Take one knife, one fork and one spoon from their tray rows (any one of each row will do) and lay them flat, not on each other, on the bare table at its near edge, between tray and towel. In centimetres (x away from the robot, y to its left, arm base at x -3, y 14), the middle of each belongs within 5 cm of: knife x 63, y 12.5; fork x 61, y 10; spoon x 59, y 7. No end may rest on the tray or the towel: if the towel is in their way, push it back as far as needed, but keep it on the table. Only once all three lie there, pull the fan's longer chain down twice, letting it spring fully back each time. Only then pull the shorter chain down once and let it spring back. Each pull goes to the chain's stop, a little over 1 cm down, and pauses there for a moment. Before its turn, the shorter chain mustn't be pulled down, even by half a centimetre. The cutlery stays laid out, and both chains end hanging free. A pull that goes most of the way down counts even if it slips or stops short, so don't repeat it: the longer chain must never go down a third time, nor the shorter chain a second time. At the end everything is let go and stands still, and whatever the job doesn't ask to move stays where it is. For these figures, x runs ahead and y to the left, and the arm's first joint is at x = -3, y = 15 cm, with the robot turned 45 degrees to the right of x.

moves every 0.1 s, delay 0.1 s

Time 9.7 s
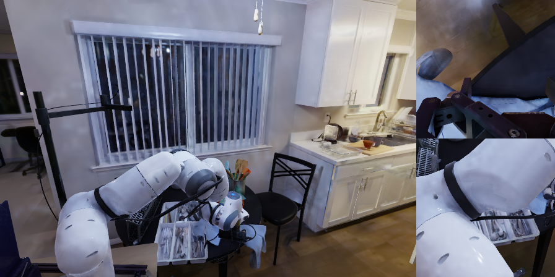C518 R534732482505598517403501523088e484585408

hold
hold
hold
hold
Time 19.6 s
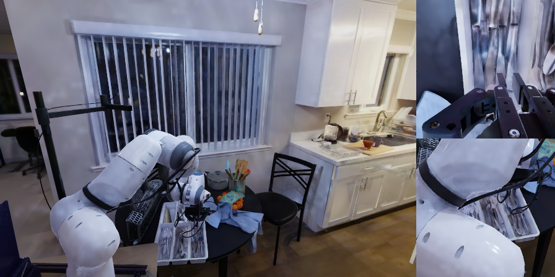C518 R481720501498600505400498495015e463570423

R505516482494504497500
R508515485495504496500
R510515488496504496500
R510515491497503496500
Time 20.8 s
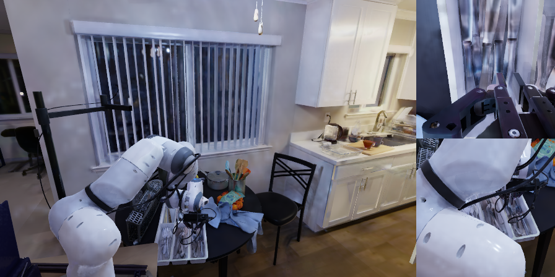C518 R480729499497600503400497496015e463576426

R510503493497503496500
R510503493497503496500
R508503493497503497500
R505502495498503498500
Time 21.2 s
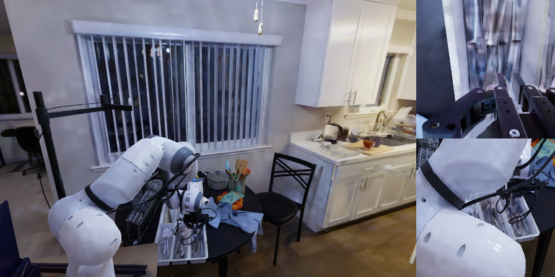C518 R482729498500600501400500497015e463576426

R502501497498502499500
hold
hold
hold
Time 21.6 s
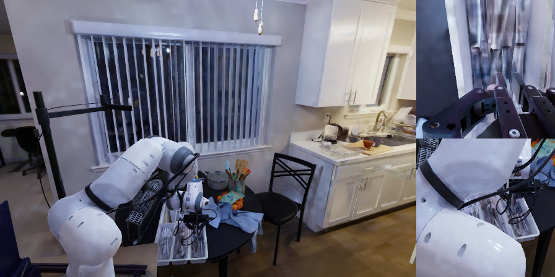C518 R482730498501600500400501498015e462576427

hold
hold
hold
hold
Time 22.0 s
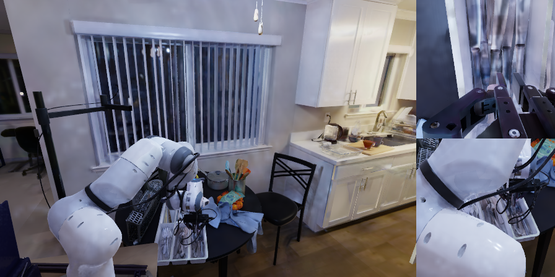C518 R482730497501600500400501499015e462576427

R498501497
R498503494
R497505491
R496506488
R496506488
R495506490
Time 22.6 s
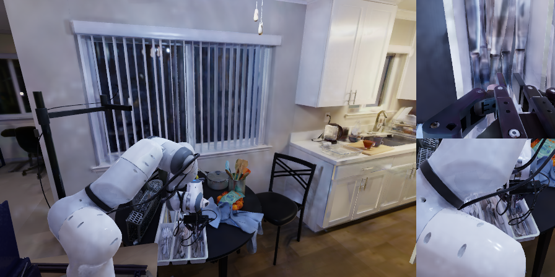C518 R482731495501600498400501498015e462577427

R496505494
R496505496
R497506498503500500500
R498506499503500500500
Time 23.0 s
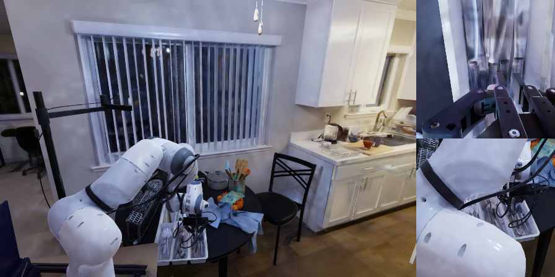C518 R481733494500600497400500498015e463578427

R498507500503500500500
R498507500503500499500
R499506502503500499500
R500506503503500499500
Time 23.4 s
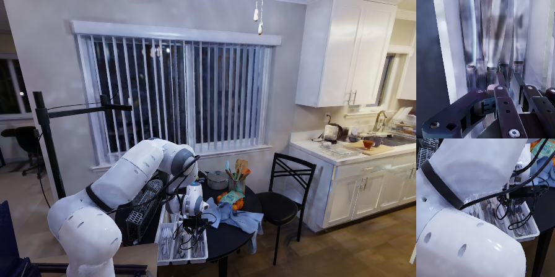C518 R481735493500600497400500498015e463578427

R500505506503500500500
R501505507503500500500
R502505508503500500500
R501506509503500500500
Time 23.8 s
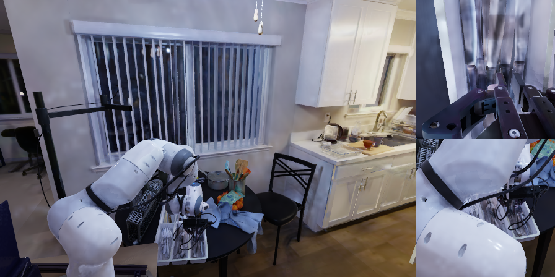C518 R482735494501600498400501498015e463579428

R501505509
R501505510
R500505510
R500505510
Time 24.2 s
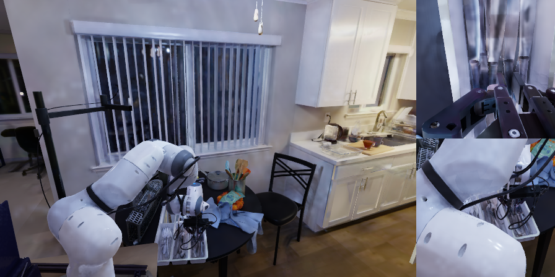C518 R482736496501600499400501498015e463580428

R500504510
R501503509
R500503507
R500502505
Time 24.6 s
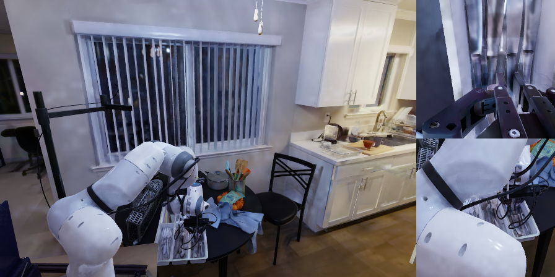C518 R483736497502600499400502498015e463582428

R499502504
R499501503
R499501503
R499501502
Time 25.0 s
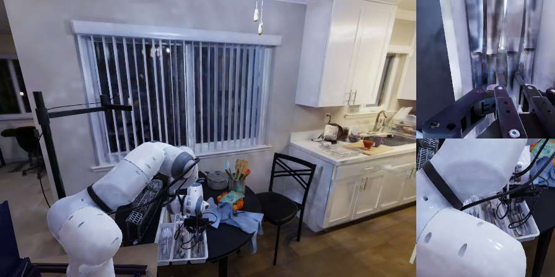C518 R483736498502600499400502498015e463582429

R499501502
hold
R499501501500500501486
R499501500500500501486
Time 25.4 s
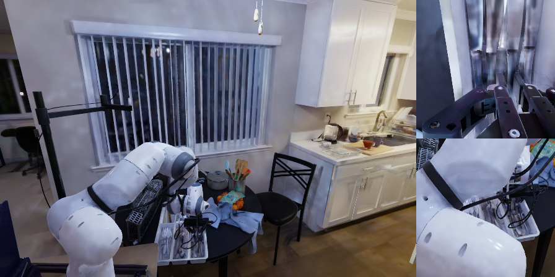C518 R483736498502600500400502498013e463582429

R499501500500500501488
R499501499500500501490
R499501499500499501490
R499501499500499501490
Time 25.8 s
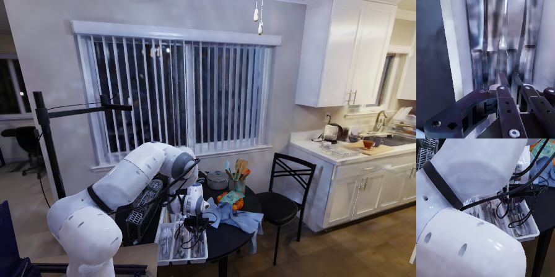C518 R483736498501600500400501498011e463582429

hold
hold
hold
hold
